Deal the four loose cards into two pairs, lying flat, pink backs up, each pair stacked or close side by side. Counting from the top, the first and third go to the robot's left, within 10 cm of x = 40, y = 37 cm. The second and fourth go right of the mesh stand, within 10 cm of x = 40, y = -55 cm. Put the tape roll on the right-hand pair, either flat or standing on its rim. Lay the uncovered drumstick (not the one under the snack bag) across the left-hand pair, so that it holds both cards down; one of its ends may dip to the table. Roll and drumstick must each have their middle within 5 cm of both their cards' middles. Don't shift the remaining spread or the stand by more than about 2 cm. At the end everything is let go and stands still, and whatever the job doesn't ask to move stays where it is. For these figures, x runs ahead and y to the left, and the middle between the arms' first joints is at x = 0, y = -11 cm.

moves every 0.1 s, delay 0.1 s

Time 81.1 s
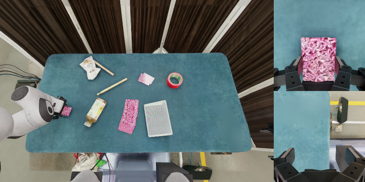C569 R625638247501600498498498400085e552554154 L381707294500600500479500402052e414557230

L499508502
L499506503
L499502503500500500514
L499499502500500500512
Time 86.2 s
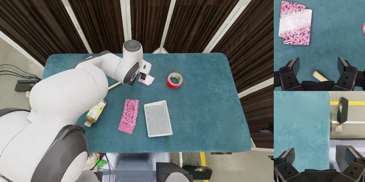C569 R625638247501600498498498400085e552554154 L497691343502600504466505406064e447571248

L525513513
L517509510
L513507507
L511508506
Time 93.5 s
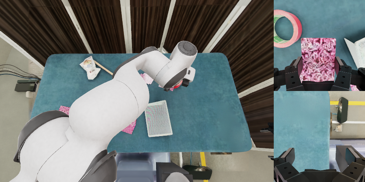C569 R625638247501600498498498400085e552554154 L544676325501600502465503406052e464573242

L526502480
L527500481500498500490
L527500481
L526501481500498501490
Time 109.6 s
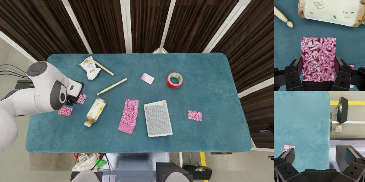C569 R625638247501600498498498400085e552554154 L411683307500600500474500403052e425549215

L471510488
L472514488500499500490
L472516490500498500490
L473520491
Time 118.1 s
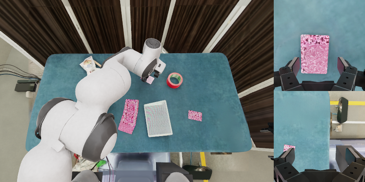C569 R625638247501600498498498400085e552554154 L516702351500600500451500413064e459590259

hold
hold
hold
hold
L500503501500502500500
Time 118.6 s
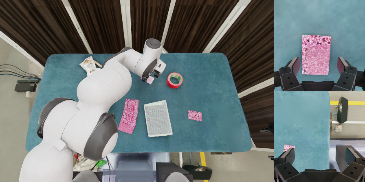C569 R625638247501600498498498400085e552554154 L517703352500600500451500413064e459592259

L501507502
L502514503500502500500
L503518504500503500500
L502515503
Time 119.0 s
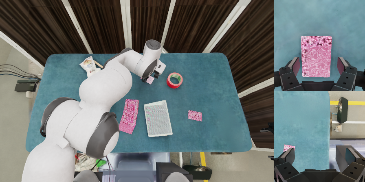C569 R625638247501600498498498400085e552554154 L517707352500600499448499414064e460594260

L501509502
L500504502
L500504501
L501504501
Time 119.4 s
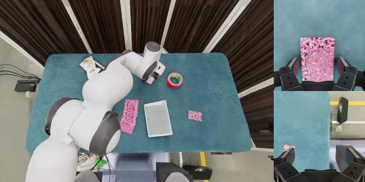C569 R625638247501600498498498400085e552554154 L517710352500600499448499415064e460596261

L501502501
L501500501500500500479
L500500501500500500479
L500500500500500500482
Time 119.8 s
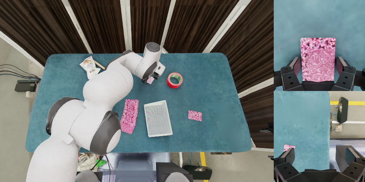C569 R625638247501600498498498400085e552554154 L517711353500600500448500415056e460597261

L500502499500500500490
L500496499500500500484
L500490499500500500484
L500484499500500500478
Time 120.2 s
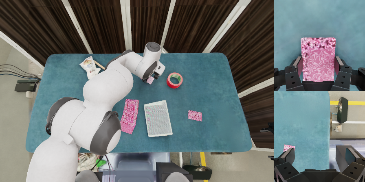C569 R625638247501600498498498400085e552554154 L517710353500600500447500415052e460597261

L500482499500500500478
L500490499500500500478
L500498499
hold
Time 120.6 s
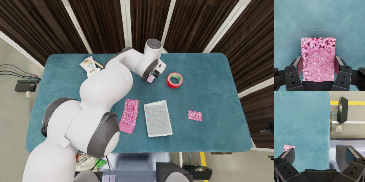C569 R625638247501600498498498400085e552554154 L517705353499600500447499415052e460594260

hold
L501498501
hold
hold
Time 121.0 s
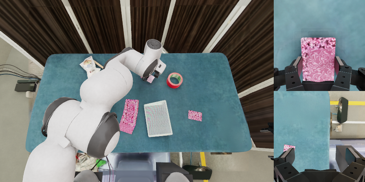C569 R625638247501600498498498400085e552554154 L517705353499600500447500415052e460594260

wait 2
L502494498
L503489496
L507478493500498500490
L509471491500497500490
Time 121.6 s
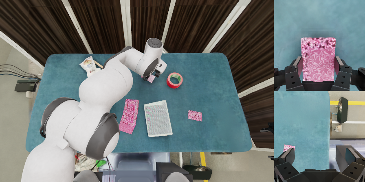C569 R625638247501600498498498400085e552554154 L518702352500600500448500415052e460592259

L511467490500497500490
L510468490
L509470490500498500490
L510471490500497500490
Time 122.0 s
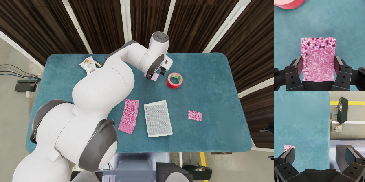C569 R625638247501600498498498400085e552554154 L523688348500600500451500413052e460585254

L514473486500497500490
L518477483499497500490
L522486479499497500490
L524492478500497501490
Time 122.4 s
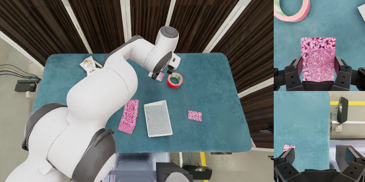C569 R625638247501600498498498400085e552554154 L529677342500600499455500411052e461580250

L525498477501497501490
L526500477501497500490
L525501479501497500490
L524501479
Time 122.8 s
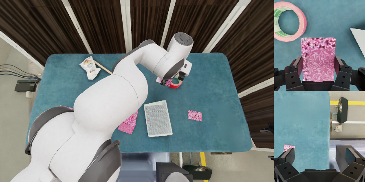C569 R625638247501600498498498400085e552554154 L540676333500600500459500409052e465578246

L525500478500498500490
L525500477500497500490
L524500478500497500490
L525500478500497501490
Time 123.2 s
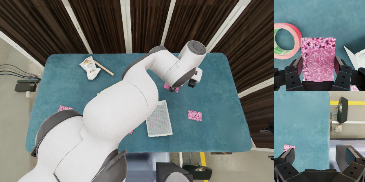C569 R625638247501600498498498400085e552554154 L551676323500600499462500407052e469578243

L526500478501497501490
L526500479501497500490
L526503479
L525505480500497500490
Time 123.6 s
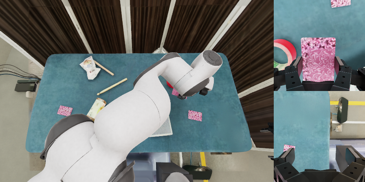C569 R625638247501600498498498400085e552554154 L562676313500600500466500406052e473578240

L526508480500497500490
L526510480500497501490
L524514481501497500490
L523517482501497500490
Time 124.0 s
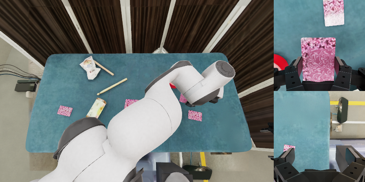C569 R625638247501600498498498400085e552554154 L572679304500600499470499405052e478581238

L521521484
L520523485500498501490
L520524486501497500490
L520525486501497500490
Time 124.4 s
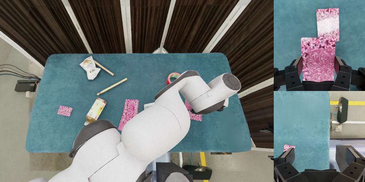C569 R625638247501600498498498400085e552554154 L582689295500600499474499403052e484588237

L520524486501497500490
L519524488
L512514494
L509513495501498500490
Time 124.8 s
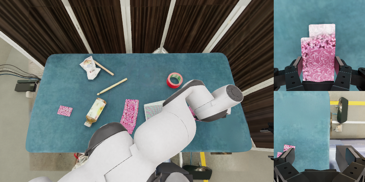C569 R625638247501600498498498400085e552554154 L588698289500600499476499403052e489594236

L508512496
L510517494
L508514495
L503509500
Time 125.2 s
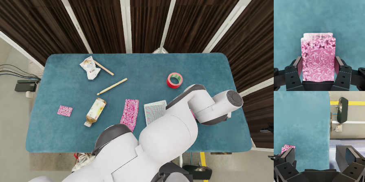C569 R625638247501600498498498400085e552554154 L591704286500600499478499402052e492598235

L501507502501499500490
L502509501
L502510501
L502507501
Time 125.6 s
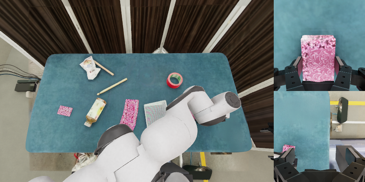C569 R625638247501600498498498400085e552554154 L592707286500600499479499402052e492600235

L501506501
L502508501
L501506501
L501503502501500500514
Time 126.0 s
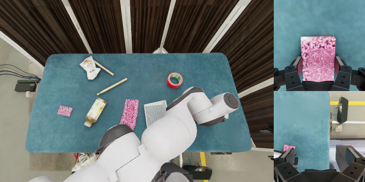C569 R625638247501600498498498400085e552554154 L592709286500600499479499402052e493602236

L501500501501500500512
L501500501500500500512
L501500501500500500506
hold
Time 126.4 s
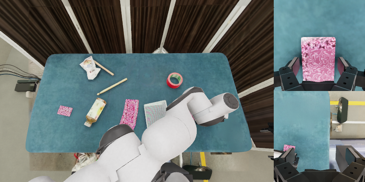C569 R625638247501600498498498400085e552554154 L592709286500600500479500402064e493602236

hold
hold
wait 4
L500494500
L500489500500498500500
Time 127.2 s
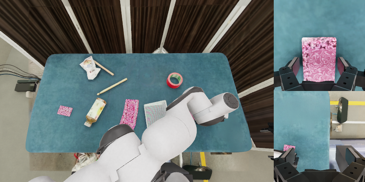C569 R625638247501600498498498400085e552554154 L592709287500600500479500402064e493602236

L495477501500496500500
L491470502500496500500
L484468505500496500500
L480472507500495500500
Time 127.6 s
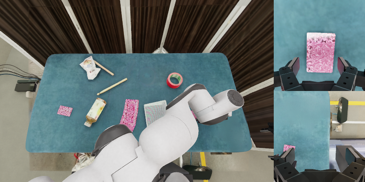C569 R625638247501600498498498400085e552554154 L590700288500600500484500401064e491596235

L477476507500495500481
L478476507500496500481
R497502504 L478475507500496500484
R494505509 L476476508500495500493
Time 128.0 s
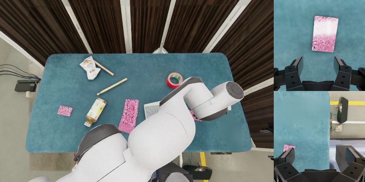C569 R625638247501600498498498400085e552554154 L582689291500600500490500400048e485585234

R487510519 L473479508499495500500
R483513526 L472481509500495500500
R481514528 L471485510500496500500
R482513528 L471488510500496500500
